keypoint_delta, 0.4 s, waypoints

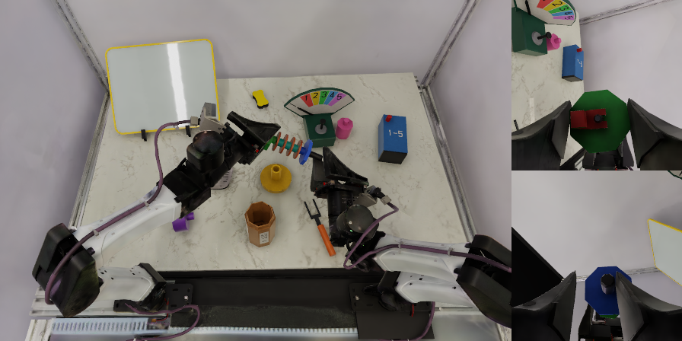R 140 706 436, 3 -10 99, -37 92 11, 41. L 8 674 482, 56 16 81, 35 -93 -6, 59. Camera 963, -3 87 50, 100 3 0

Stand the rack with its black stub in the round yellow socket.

R513513485502510501511504498 L500496500486532503516456499
